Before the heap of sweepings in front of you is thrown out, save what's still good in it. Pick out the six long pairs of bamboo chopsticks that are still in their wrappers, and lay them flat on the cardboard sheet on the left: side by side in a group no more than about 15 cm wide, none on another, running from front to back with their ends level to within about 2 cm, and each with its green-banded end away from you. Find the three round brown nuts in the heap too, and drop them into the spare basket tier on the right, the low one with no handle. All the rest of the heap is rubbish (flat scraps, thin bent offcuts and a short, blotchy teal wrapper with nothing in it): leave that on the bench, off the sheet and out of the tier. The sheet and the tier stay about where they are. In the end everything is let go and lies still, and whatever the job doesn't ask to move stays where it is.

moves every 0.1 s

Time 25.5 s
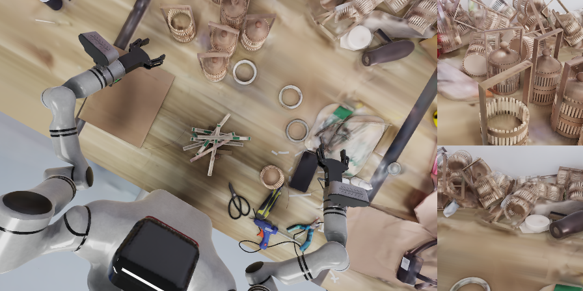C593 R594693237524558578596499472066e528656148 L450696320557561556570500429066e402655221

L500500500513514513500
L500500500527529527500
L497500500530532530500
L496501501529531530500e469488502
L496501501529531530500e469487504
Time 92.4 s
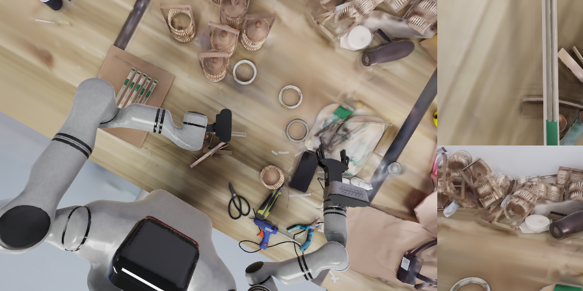C593 R594693237524558578596499472066e528656148 L481725253494600500488500401009e436629265

hold
hold
hold
hold
L501500500499524500492
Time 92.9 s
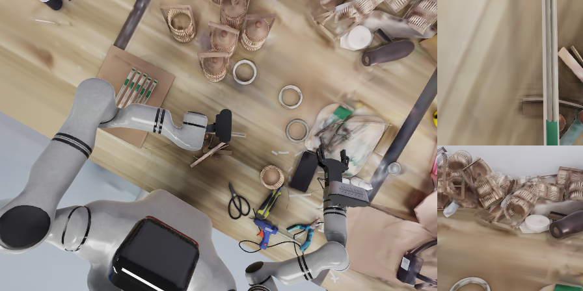C593 R594693237524558578596499472066e528656148 L481725253494600500479499402009e436628265

L501500500497547500492
L501500500497552500492
L500500502497552500492
L490499511498536500492
L480499522500518499492
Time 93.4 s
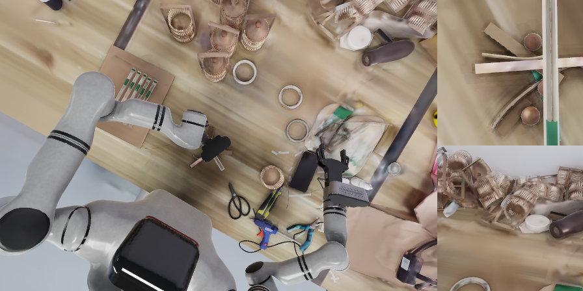C593 R594693237524558578596499472066e528656148 L479725255494600501413495450009e436623268

L473500526501515499492
L473500525500515499492
L474500525500515499492
L474500525500515500492
L473501524500515500492
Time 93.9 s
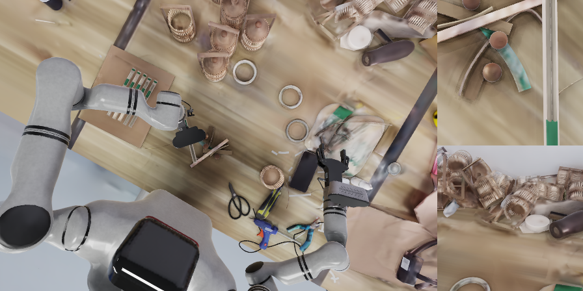C593 R594693237524558578596499472066e528656148 L466725268496600502402497480009e422618273

L474500524500515499492
L473500524499515499492
L473500524499514500492
L472501525500514500492
L473500524500515499492
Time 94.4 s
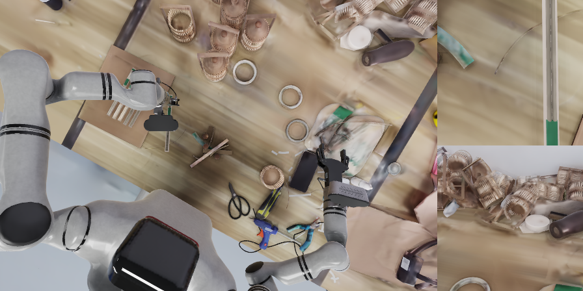C593 R594693237524558578596499472066e528656148 L453725280499600502401499512009e411613275

L472501524499514500492
L472503524499514500492
L475508522500514500492
L476512521500514500492
L483521514499515500492
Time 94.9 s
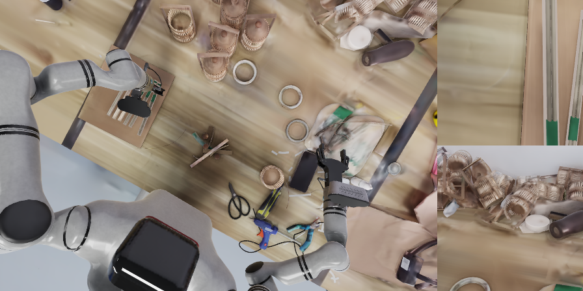C593 R594693237524558578596499472066e528656148 L440728292499600502409498542009e404612274

L488529508498515500492
L497529499498508499492
L500524496
L502515496
L500508497
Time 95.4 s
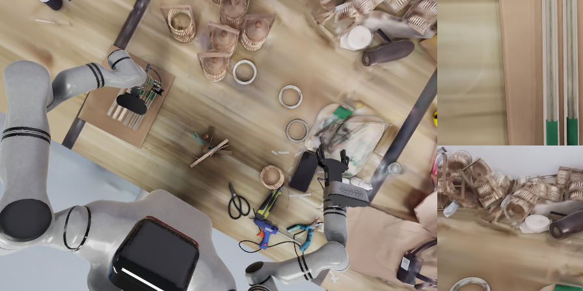C593 R594693237524558578596499472066e528656148 L439739294500600500414500551009e406620272

L500504498500500500515
L500503498500500500515
L500502498500500500512
L499501498
L499501498
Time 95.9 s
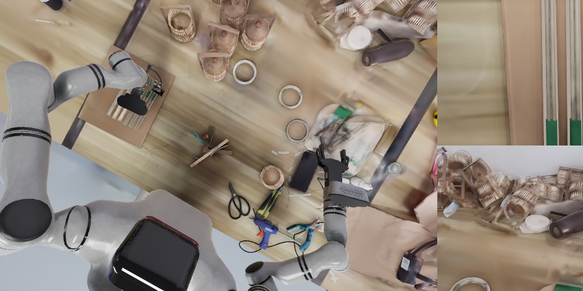C593 R594693237524558578596499472066e528656148 L439739293500600501414500551023e406620271

hold
hold
L499488500
L500475500
L490460509500500500540
L482449515501500500540
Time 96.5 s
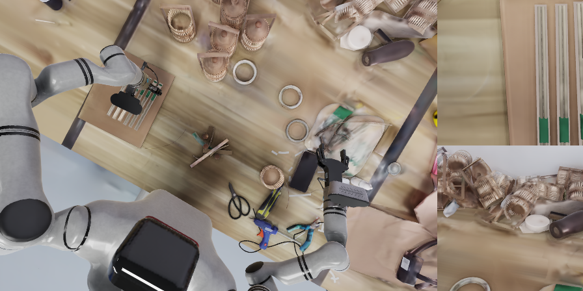C593 R594693237524558578596499472066e528656148 L437728293500600499414501552045e401613273

L471448520501499501529
L467452521501499501511
L478473514
L492492505
hold
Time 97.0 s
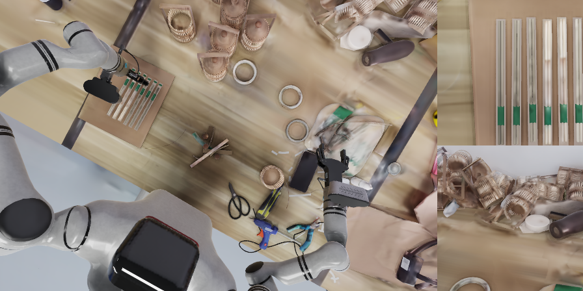C593 R594693237524558578596499472066e528656148 L428713300499600501414499551065e393601273

hold
hold
R486504500495497498471
R472508501491494495471
R465510502490492494482
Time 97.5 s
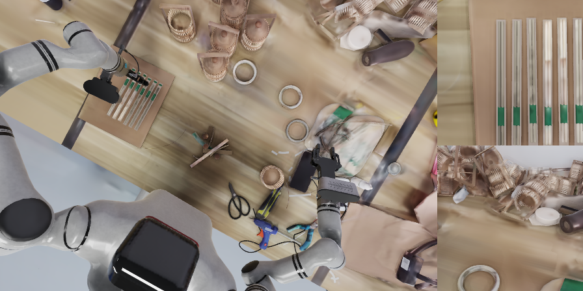C593 R587694237522563574597492478039e526656148 L428713300499600500414499551065e393601273

R467511499489492495500e497499487
R468510499489492496500e504497484
R473510496489492494500
R471510498490491494500
R467510500490491495500e504499497
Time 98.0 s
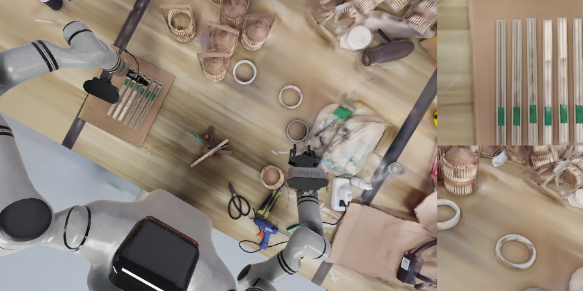C593 R569700238517575564598481496038e525656146 L428713300500600500414499551065e393601273

R467509500490491496500e511498497
R471509498490490495500
R471508500490490496500
R468508502491490497500e514498509
R467508503491490497500e519497509
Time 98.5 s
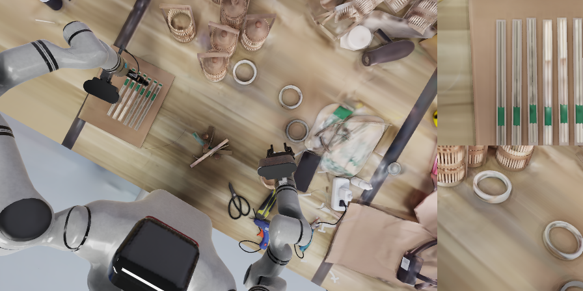C593 R551705238511585552596477517038e529655149 L428713300500600500414499551065e393601273

R471508500490489495500
R471508501491489496500
R468508501491489498500e514497520
R467508501491489498500e518495522
R470508502491488497500
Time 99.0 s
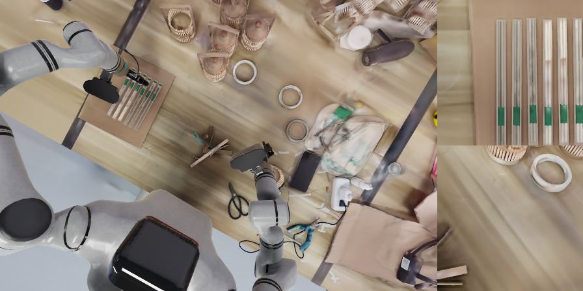C593 R535710238506592538589477540038e536654159 L428713300500600500414499551065e393601273

R469508502492488499500
R466508502492488500500e509493528
R465508502492488500500e511491530
R469507502492487499500
R468508502492488499500
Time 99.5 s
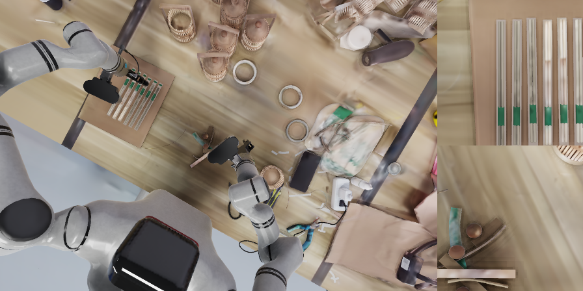C593 R518715238501597524578484561038e538651173 L428713300500600500414499551065e393601273

R465508502492488500500
R467507501493488501500e503487529
R472506501495490502500e508485526
R482504503496492501500
R491502502498496500500
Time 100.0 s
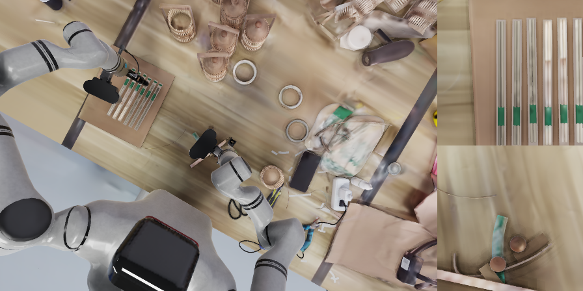C593 R505718239496599514567493574038e537646185 L428713300500600500414499551065e393601273

R489501501498496500500
R489503500497496500500e506488516
R488502501498496501500e510486516
R495501502499496500500
R495501501499497500500
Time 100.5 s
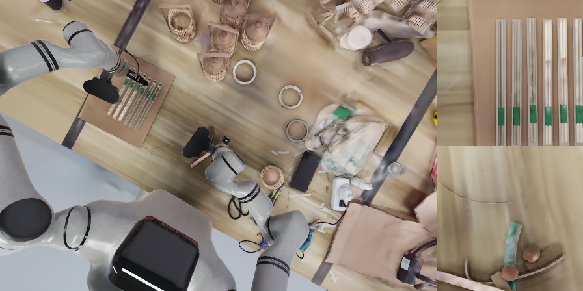C593 R500719239494599510562496579038e538642191 L428713300500600500414499551065e393601273

R493502500498497501500
R491502500498497501500e505488513
R492501501e507486514
R498499503
hold
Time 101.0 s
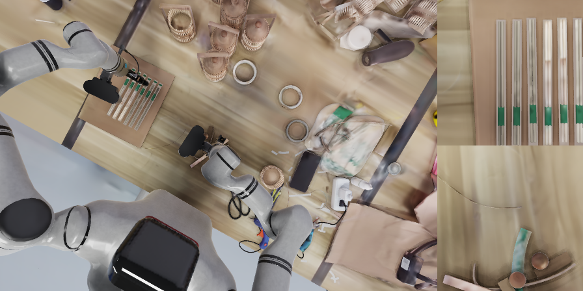C593 R497720239493599508559498581038e538639195 L428713300500600500414499551065e393601273

hold
hold
R492510506500498500500
R483518513500496500500
R477522514500495500500
R477523514500496500500e476491518
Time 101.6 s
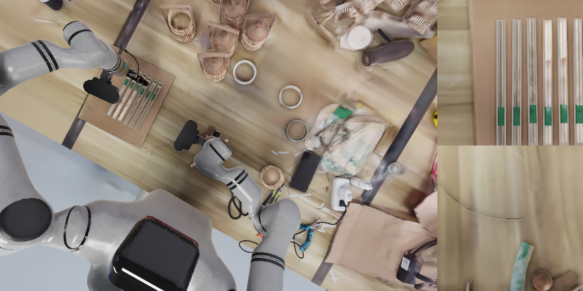C593 R491728244493600507555498583038e532638199 L428713300500600500414499551065e393601273

R482527510500496499500e478491516
R487528509501495499500
R491522503500497500500
R494514503
R497508502
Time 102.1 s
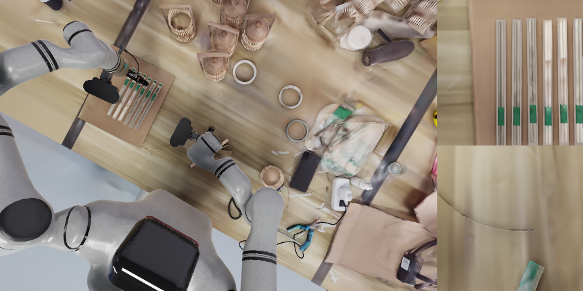C593 R487739247494600507552497586038e524633205 L428713300500600500414499551065e393601273

R498503502
R498501500500500500474
R499500500500500500474
R499500500500500500484
R499500500500500500489
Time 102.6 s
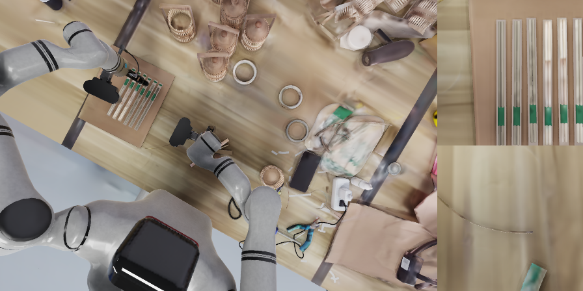C593 R487740247494600507552497585023e524632206 L428713300500600500414499551065e393601273

R499500500500500500489
R499500499500500500489
R500491499
R500482500
R503466502
R503454502
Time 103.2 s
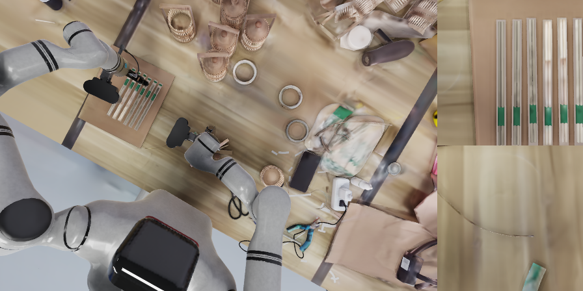C593 R486729246494600506552498585023e528629208 L428713300500600500414499551065e393601273

R504471503
R505492503e506491504
R502499500e502495502
hold
hold
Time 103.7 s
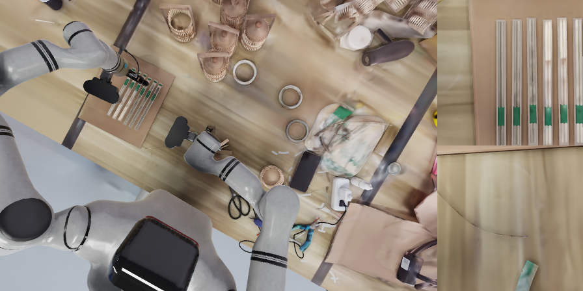C593 R487725247494600507552497585023e532625209 L428713300500600500414499551065e393601273

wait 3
R512499493
R524498485
R532498483499500499490
R532498484
R531498483499501499490
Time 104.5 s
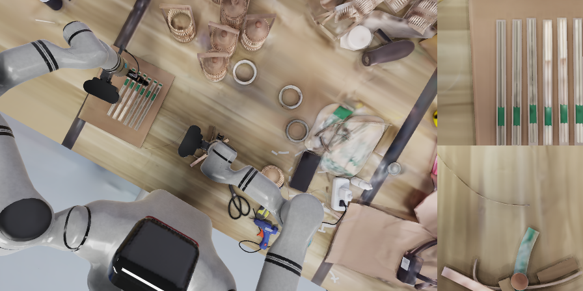C593 R498723239494600506551498586023e543624205 L428713300500600500414499551065e393601273

R532498483
R531498483499501499490
R531498483
R531498483499500499490
R531498483
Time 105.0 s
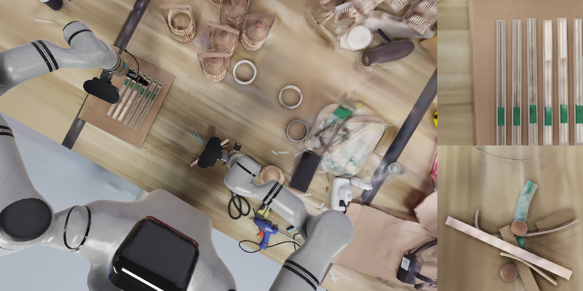C593 R513722230495600504551498586023e556621197 L428713300500600500414499551065e393601273

R530498482499501499490
R530499482
R530500482499500499490
R530501482
R530501482499501499490e516499475
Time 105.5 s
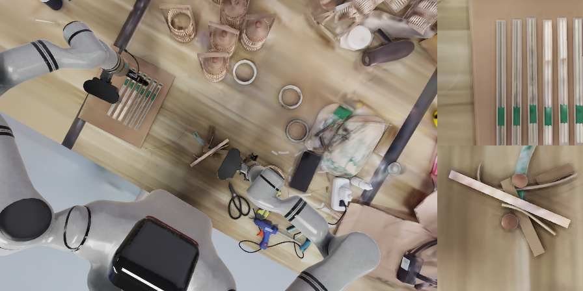C593 R527721221497600503551499586023e566618186 L428713300500600500414499551065e393601273

R530501481e515499474
R530501481499501499490
R530501482
R529501481499501499490
R529501480
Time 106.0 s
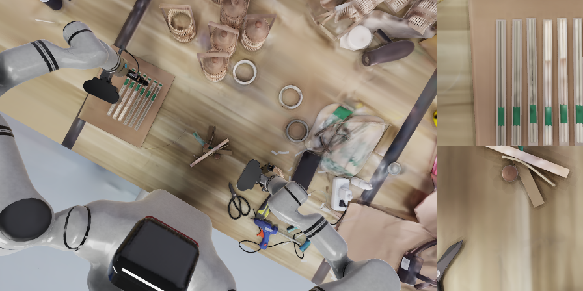C593 R542721212498600502551499586023e573615174 L428713300500600500414499551065e393601273

R528503481499501499490
R529505481
R522515485499501499490
R516524489
R505517495e496515494
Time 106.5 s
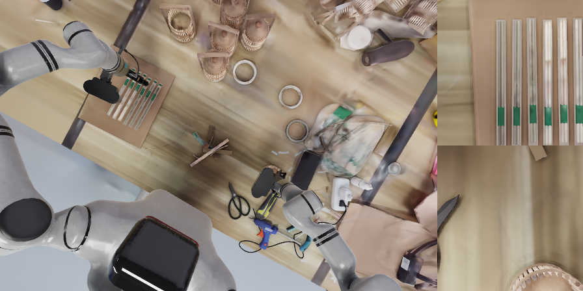C593 R553728205500600501552499586023e575615166 L428713300500600500414499551065e393601273

R499510498e496512497
R498510499
R499507499499500500514
R499502499499500500508
hold
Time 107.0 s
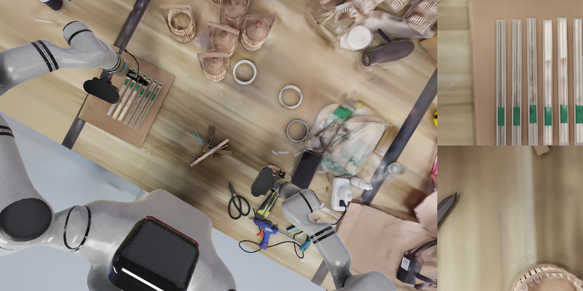C593 R553730205500600500552500585031e574618166 L428713300500600500414499551065e393601273

hold
hold
hold
R499479500500499500506
R499458500500499500506
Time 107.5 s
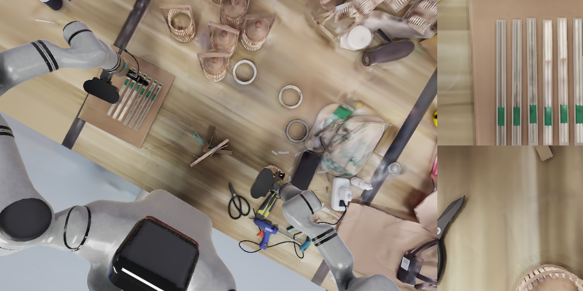C593 R552725204499600500551500586034e575615166 L428713300500600500414499551065e393601273

R503471502
R506492500
R502500499
hold
hold
R499500500500501500500e500501501
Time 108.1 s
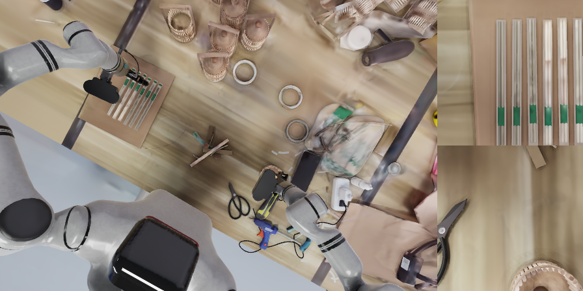C593 R553720205500600500551500586036e576611166 L428713300500600500414499551065e393601273

R494501502500503500500e498504504
R485502505499505501500e496508509
R476503508499506501500e493513514
R471504511500508501500e491516517
R465504511500508501500e488518519
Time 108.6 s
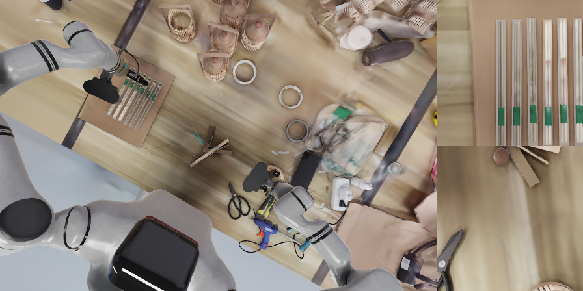C593 R544722208500600499563501578036e573616171 L428713300500600500414499551065e393601273

R461502512499509501500e485519522
R458501512499510501500e482520523
R457501512500512501500e480520523
R457500510500512500500e478519522
R457498509501511500500e476518522
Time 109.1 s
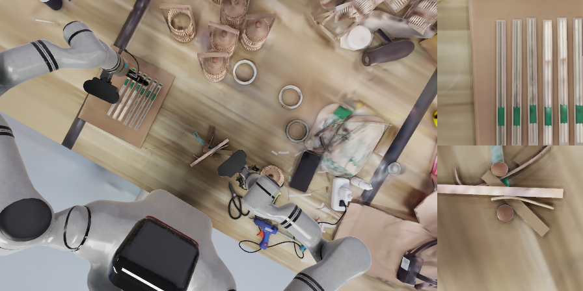C593 R524722213499600498579502561036e564626182 L428713300500600500414499551065e393601273

R458497507501511500500e476516520
R461496506501510500500e475514519
R464495505501509500500e476513516
R469495503501508500500e478511513
R475496502501507500500e482508510
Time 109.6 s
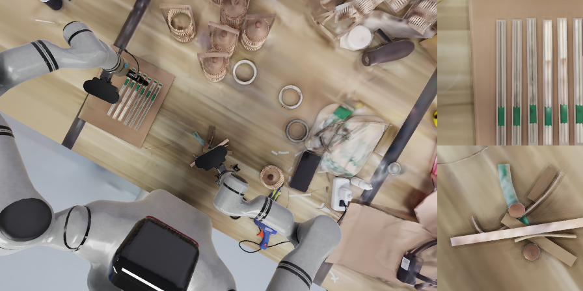C593 R507720215500600499590500544036e553632190 L428713300500600500414499551065e393601273

R481497502501505500500e486505508
R488498502e491503505
R495499501e496502502
hold
hold
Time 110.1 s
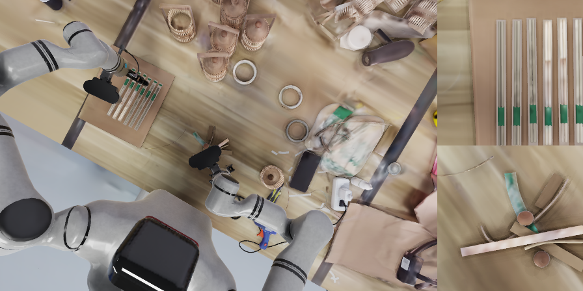C593 R503719216500600500591500541036e549634193 L428713300500600500414499551065e393601273

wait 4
R495509509
R491519518
R489524521
R489525519
R492528513
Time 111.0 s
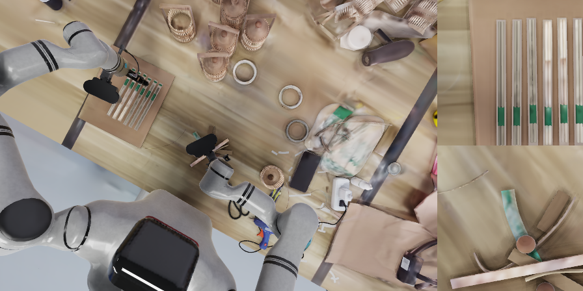C593 R500730224500600500591500541036e542636195 L428713300500600500414499551065e393601273

R494531508e486503505
R496524503e491500505
R497515502
R498508500
R500504499
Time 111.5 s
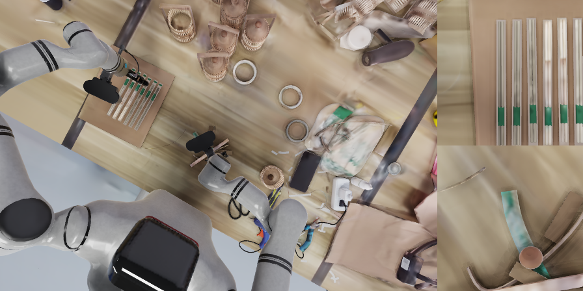C593 R498739226500600500591500541036e538637197 L428713300500600500414499551065e393601273

R500502500500500500475
R500502500500500500475e500497503
R497501498500500501485e501497503
R497501498500500501491
R497501498500500501491
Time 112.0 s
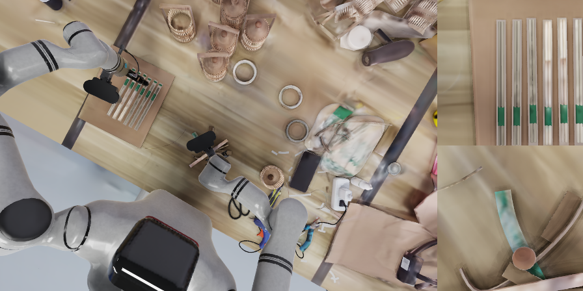C593 R499739226501600501591499541021e539636197 L428713300500600500414499551065e393601273

R498501499499500501491
R498492499
R497483498
R500466500
R503454501
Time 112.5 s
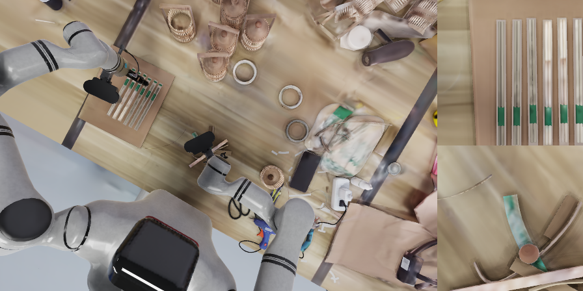C593 R497729225499600499592501540021e541633199 L428713300500600500414499551065e393601273

R504471502e510482510
R504493501e504491506
R503500500
hold
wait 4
R513498496
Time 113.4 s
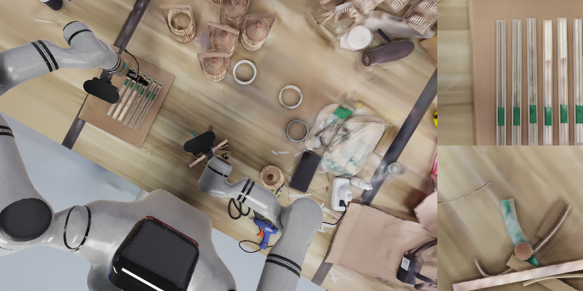C593 R499724225499600500591501541021e545629200 L428713300500600500414499551065e393601273

R526496491
R535497488
R534497488
R533497488
R534496488
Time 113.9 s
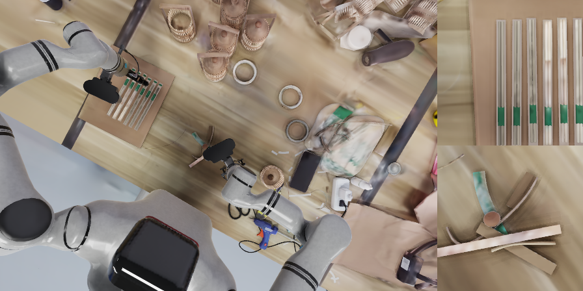C593 R514722220499600500591501541021e557626192 L428713300500600500414499551065e393601273

R534496488
R534497488
R534498487
R534499487
R534501487
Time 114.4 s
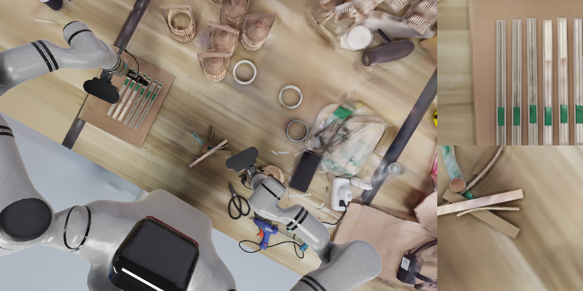C593 R531721213500600500591500542021e568620181 L428713300500600500414499551065e393601273

R534501487
R534501487
R533501487
R533503488
R533504488
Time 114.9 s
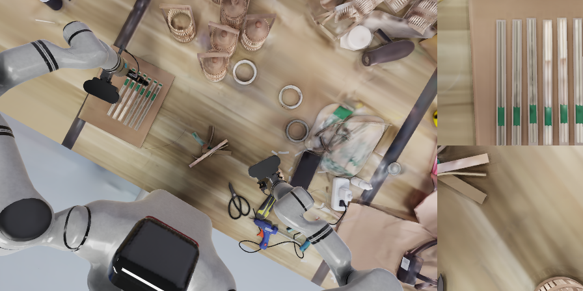C593 R547722207499600500591501542021e574615170 L428713300500600500414499551065e393601273

R526515490
R518524493
R507517496
R500510499
R499509500
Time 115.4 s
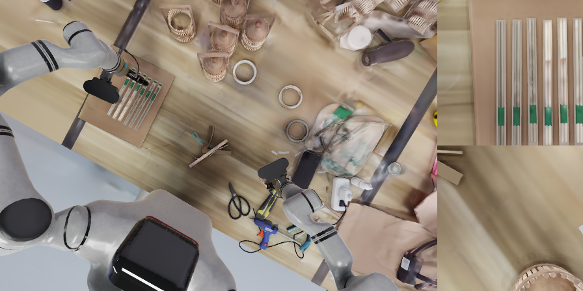C593 R553729205500600500591500541021e574617166 L428713300500600500414499551065e393601273

R499506499500500500514
R499502500500500500510
R500501500500500500506
hold
hold
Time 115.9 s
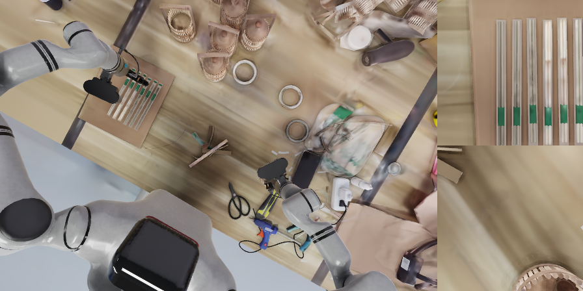C593 R553730205500600500591500541031e574617166 L428713300500600500414499551065e393601273

hold
R500480500500500500507
R500458500500500500507
R503470502
R505491500
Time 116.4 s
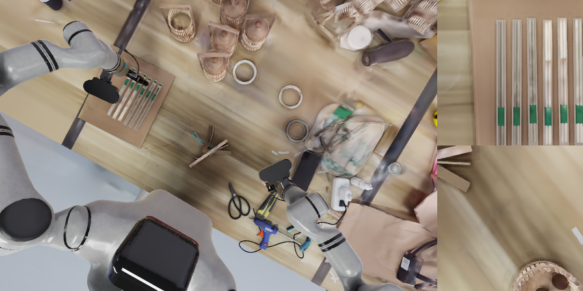C593 R553720205500600500591500541037e576611165 L428713300500600500414499551065e393601273

R502499498
hold
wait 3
R498500502e499501502
R491501508501502500500e498504507
R482501517501504501500e495507515
